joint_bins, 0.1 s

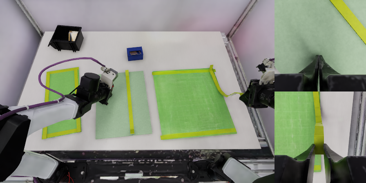R joints -38 68 51 -37 -26 -31, 266 -430 141, 69 4 -72, 6 -100 1, 16. L joints -25 93 38 12 6 7, 339 131 23, 61 -42 -67, -56 -83 0, 0. Camera 3 8 709, 45 -1 -89, -1 -100 1

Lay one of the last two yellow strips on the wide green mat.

127 129 123 131 130 125 1 128 128 128 128 128 128 0
